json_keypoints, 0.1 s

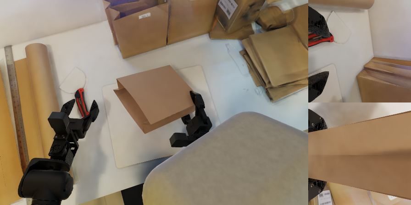R 355 -142 79, 93 -6 -37, 30 -47 83, 69. L 463 248 89, 82 -33 -47, -36 -93 2, 75. Camera 155 58 909, 26 -8 -96, -30 -95 0
{"right": {"points": [244.0, -135.0, 123.1, 342.3, -121.2, 42.4, 368.6, -163.1, 115.9]}, "left": {"points": [365.0, 287.6, 145.7, 446.5, 204.1, 90.4, 480.4, 292.5, 88.1]}}

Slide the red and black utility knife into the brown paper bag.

{"right": {"points": [243.9, -135.3, 122.8, 348.4, -131.2, 59.4, 362.3, -153.6, 98.5]}, "left": {"points": [359.6, 306.7, 118.9, 448.9, 238.5, 55.6, 469.1, 331.1, 55.2]}}
